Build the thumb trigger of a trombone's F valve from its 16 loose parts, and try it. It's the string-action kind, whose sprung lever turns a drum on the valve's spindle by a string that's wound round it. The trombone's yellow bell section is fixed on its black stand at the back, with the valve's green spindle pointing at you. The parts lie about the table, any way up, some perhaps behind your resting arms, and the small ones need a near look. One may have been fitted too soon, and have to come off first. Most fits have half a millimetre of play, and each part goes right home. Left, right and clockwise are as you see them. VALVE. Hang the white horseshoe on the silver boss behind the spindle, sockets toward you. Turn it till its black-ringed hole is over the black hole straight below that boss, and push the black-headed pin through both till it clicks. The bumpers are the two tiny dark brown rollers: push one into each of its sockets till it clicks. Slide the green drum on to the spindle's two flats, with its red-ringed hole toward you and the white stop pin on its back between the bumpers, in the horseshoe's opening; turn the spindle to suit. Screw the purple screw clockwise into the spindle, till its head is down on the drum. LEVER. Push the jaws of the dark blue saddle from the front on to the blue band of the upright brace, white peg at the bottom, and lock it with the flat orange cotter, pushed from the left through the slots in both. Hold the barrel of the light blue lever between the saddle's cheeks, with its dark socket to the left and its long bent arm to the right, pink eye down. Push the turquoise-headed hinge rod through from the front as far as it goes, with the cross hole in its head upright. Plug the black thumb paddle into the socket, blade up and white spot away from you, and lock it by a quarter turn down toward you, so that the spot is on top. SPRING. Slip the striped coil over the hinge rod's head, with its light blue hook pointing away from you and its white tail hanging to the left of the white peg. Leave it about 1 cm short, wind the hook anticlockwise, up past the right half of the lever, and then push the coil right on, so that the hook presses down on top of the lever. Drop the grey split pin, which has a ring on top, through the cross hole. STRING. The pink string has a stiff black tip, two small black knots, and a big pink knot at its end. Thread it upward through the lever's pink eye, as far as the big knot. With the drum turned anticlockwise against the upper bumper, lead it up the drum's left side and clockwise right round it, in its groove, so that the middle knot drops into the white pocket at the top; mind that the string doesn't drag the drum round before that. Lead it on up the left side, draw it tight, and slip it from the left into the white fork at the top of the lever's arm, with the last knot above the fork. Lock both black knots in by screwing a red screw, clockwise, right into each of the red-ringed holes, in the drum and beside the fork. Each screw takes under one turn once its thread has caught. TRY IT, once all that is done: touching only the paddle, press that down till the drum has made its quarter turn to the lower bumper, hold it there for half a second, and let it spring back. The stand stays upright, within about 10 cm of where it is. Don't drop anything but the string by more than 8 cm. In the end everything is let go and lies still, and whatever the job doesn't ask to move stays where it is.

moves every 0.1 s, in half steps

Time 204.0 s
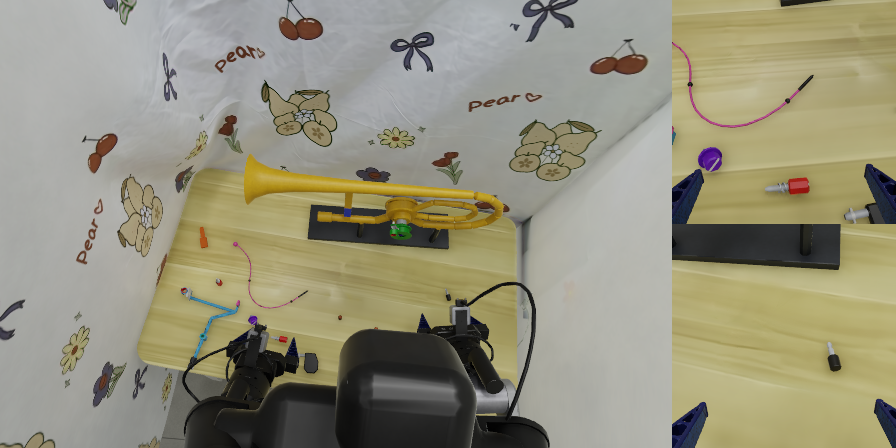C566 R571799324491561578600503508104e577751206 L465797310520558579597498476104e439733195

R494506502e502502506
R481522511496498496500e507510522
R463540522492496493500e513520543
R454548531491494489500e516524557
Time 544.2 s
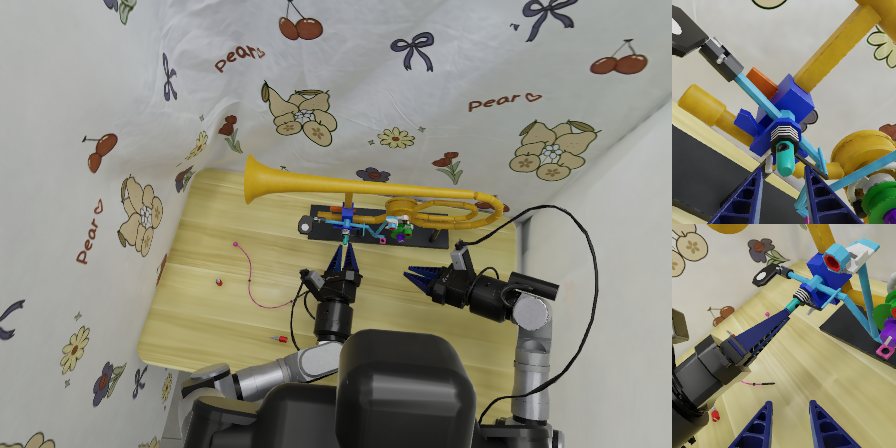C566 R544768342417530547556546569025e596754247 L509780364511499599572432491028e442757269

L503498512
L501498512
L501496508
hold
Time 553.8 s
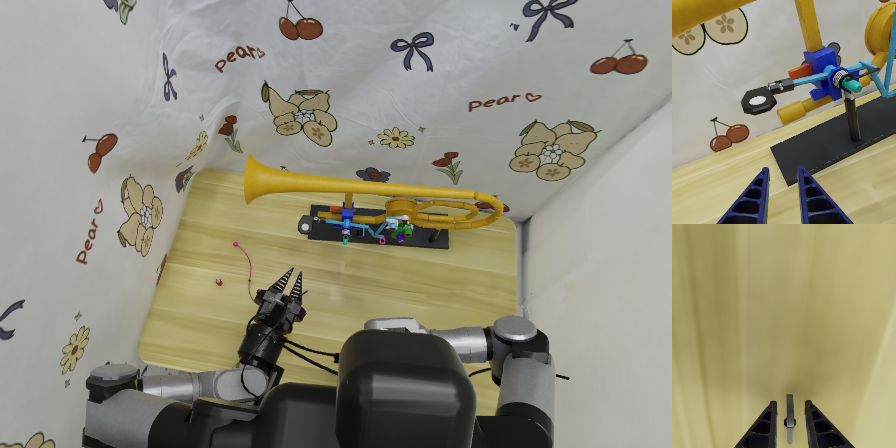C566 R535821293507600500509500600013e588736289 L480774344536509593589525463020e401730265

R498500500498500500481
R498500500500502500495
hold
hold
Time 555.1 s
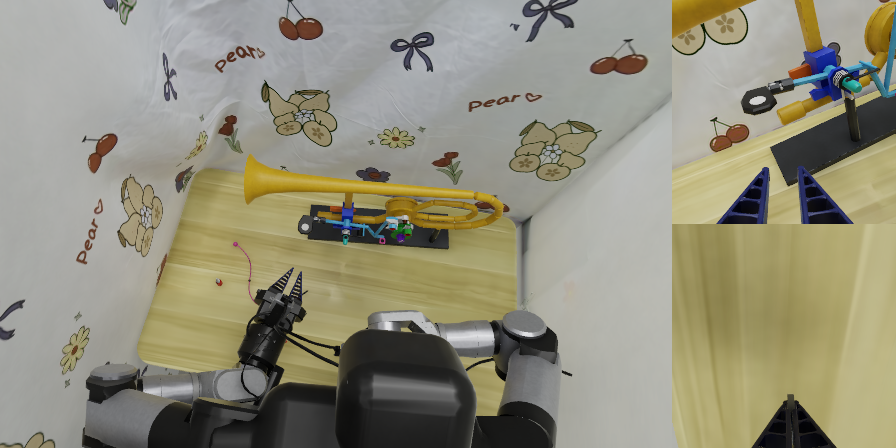C566 R534810296502600501513498599004e592731291 L480774344536509593589525463020e401730265

R484426561515516523497e545442519
R482426569520516525497
R480428567520518527497
R480430565518518529497
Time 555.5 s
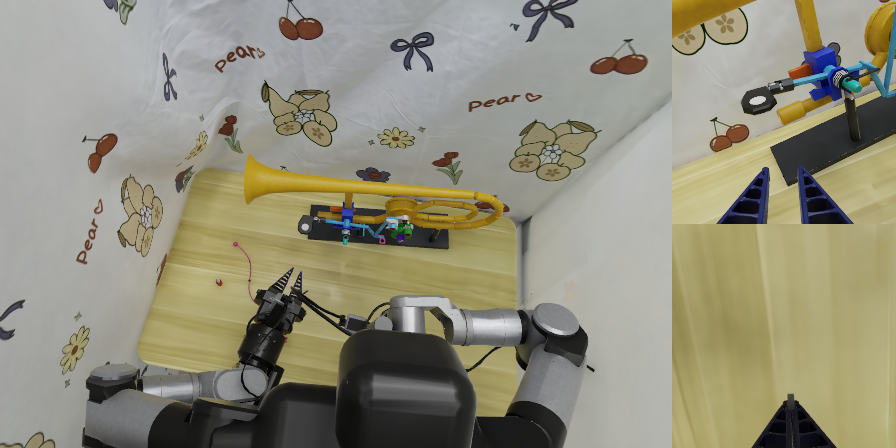C566 R530795310484598515527490596004e601722292 L480774344536509593589525463020e401730265

R480436559518518529497
R481440555518518527497
R481446551518518525497
R481448549518518527498
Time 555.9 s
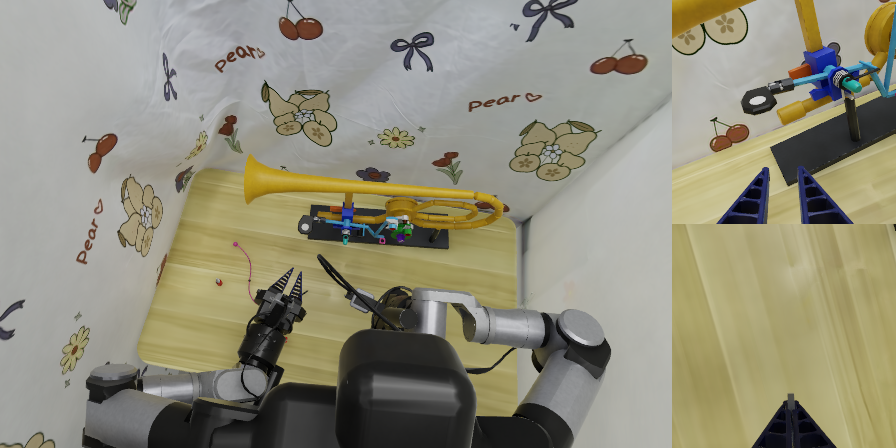C566 R526782321468590531543485589004e608720288 L480774344536509593589525463020e401730265

R481454543516518527497
R483456541516518527498
R480460537518518527498
R482464535518518525498
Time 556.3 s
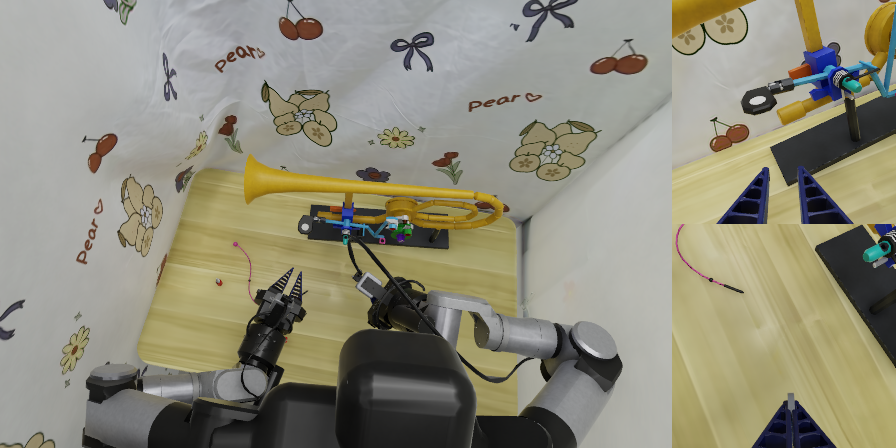C566 R522773330457577547558484580004e612722283 L480774344536509593589525463020e401730265

R480468535516518525498
R480468537516518527498
R478472539516518527498
R481476541516518527498
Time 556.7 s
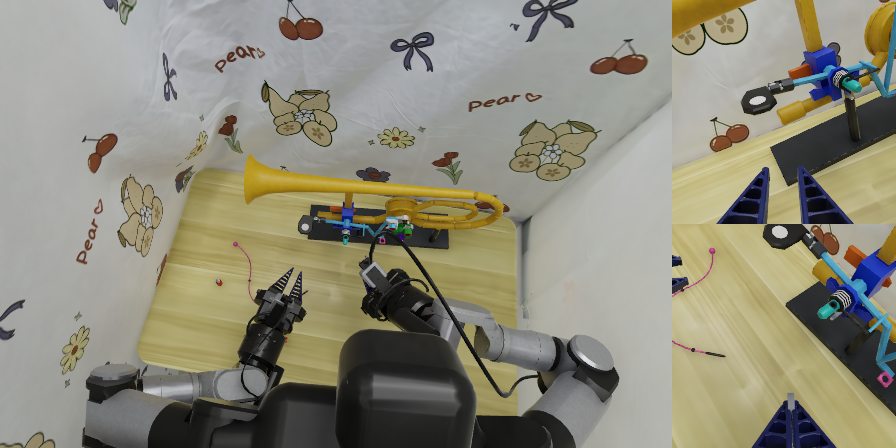C566 R518766339451561562571487569004e612728278 L480774344536509593589525463020e401730265

R483482545516518527498
R485488549516518525498
R485492553516518525498
R484496557516518525498
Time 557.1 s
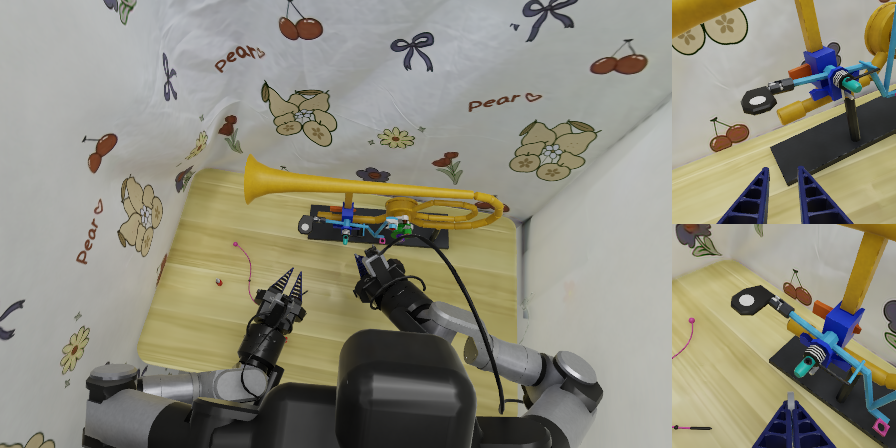C566 R514763351450542576582494557004e607738272 L480774344536509593589525463020e401730265

R487502555513518523498
R491506549511514519498
R493506541509512515498
R497506522504506508498
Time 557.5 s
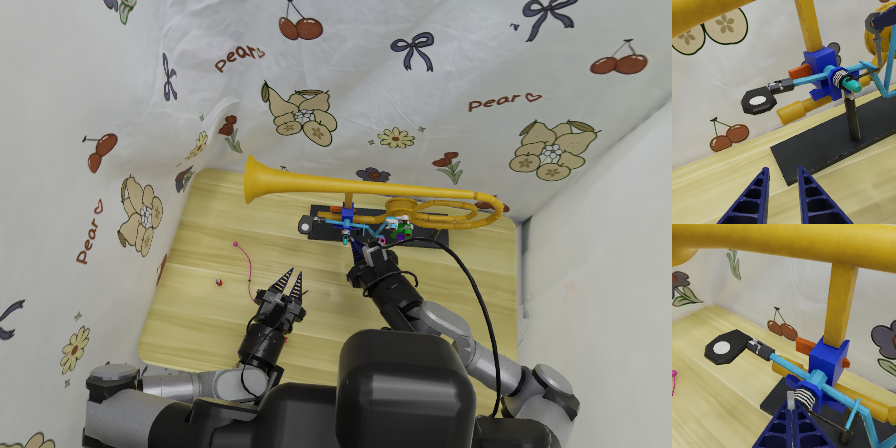C566 R511763360453529583587501549004e600746267 L480774344536509593589525463020e401730265

R497504516503504508498
R497500522505506510498
R497502520504506508498
R499502516504506506498
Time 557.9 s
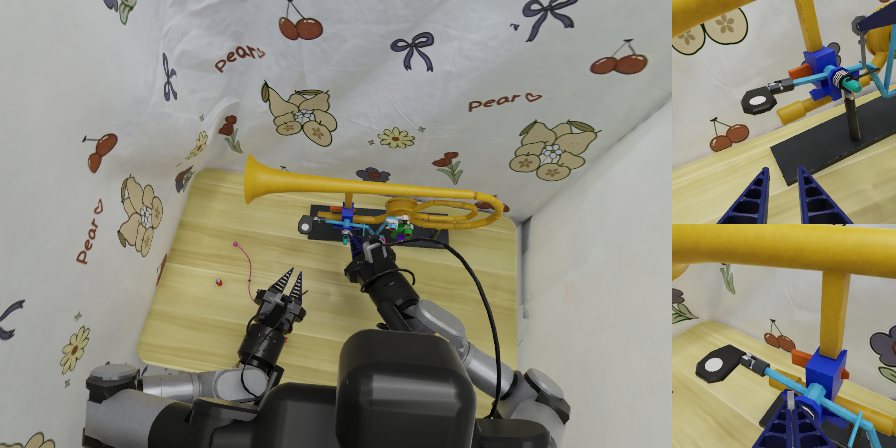C566 R511763364454524586589505546004e596749266 L480774344536509593589525463020e401730265

R497502514504504506498
R497502512502504504498
R499502512502504504498
R499500512504502504498
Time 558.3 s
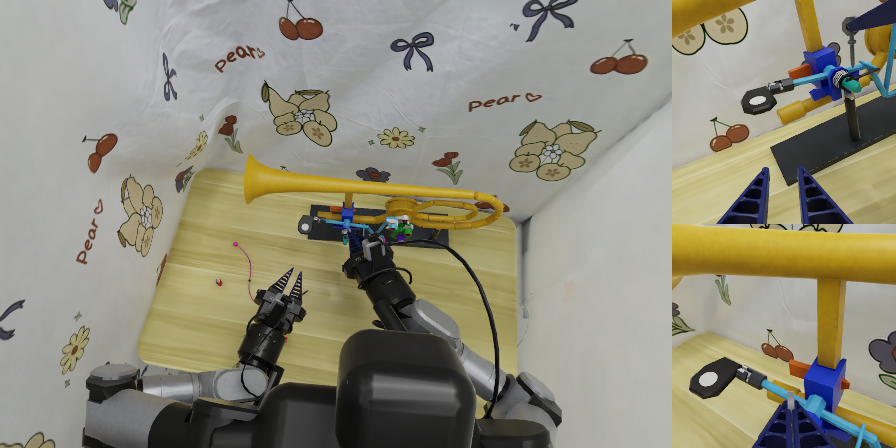C566 R510763366456520587590507544004e593751264 L480774344536509593589525463020e401730265

R499502510502502504498
R500500506
hold
hold
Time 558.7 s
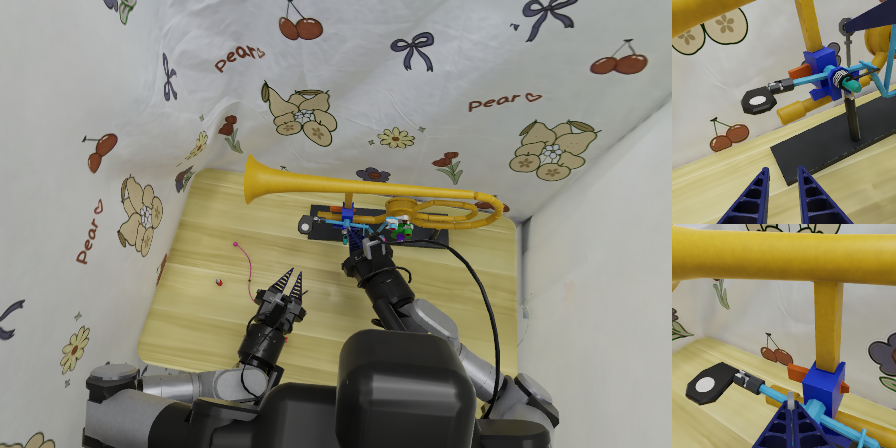C566 R510763367456519588590508543004e592752264 L480774344536509593589525463020e401730265

hold
R500506500
R500510502502500498498
R498512500
R496512498500500496498
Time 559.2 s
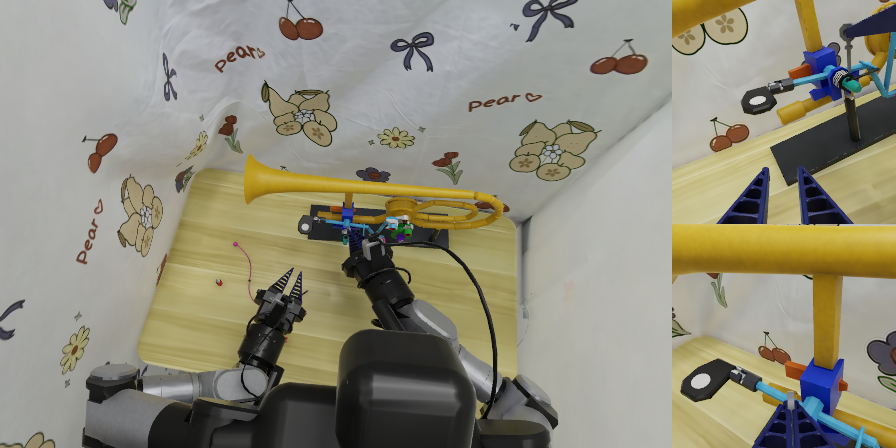C566 R510765367457519588590507543004e591752263 L480774344536509593589525463020e401730265

R496514498
R496508500
R496506500
R498506498
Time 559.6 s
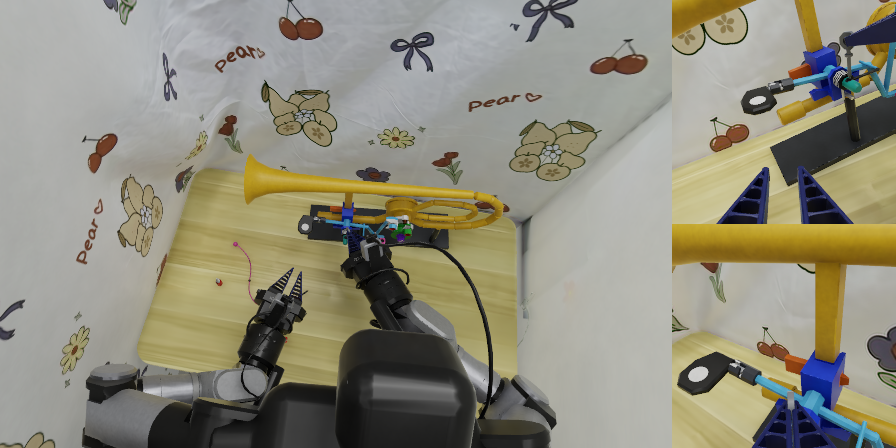C566 R510767368457519588590506543004e590753263 L480774344536509593589525463020e401730265

R498506498
R498504500
R498508500
R498510500
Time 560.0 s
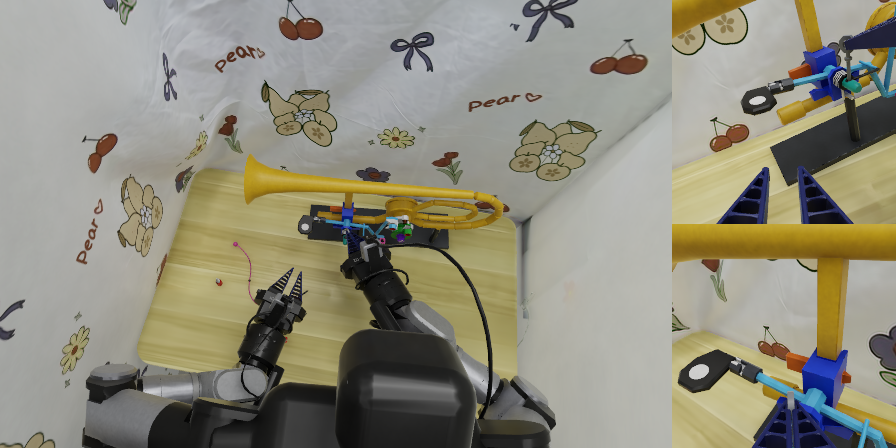C566 R509768367457519588590506543004e590753263 L480774344536509593589525463020e401730265

R500512500
R500500500
R500500500
R498496500
